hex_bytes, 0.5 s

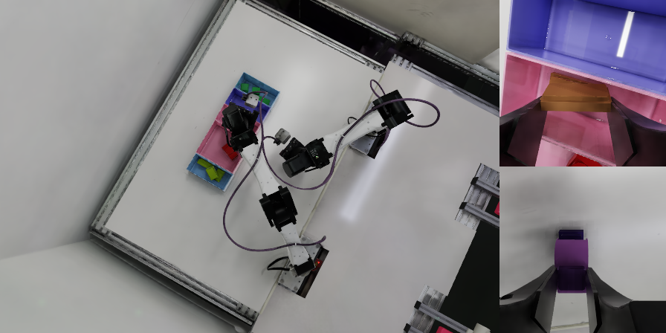R 173 1263 179, -32 91 24, 63 2 77, 31. L -47 1268 334, -1 76 65, 94 23 -26, 63. Camera 1336, 0 99 12, 100 0 0

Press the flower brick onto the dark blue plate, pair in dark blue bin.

7FC80A8017F97FD7FDC767F98088057FE7FE801374
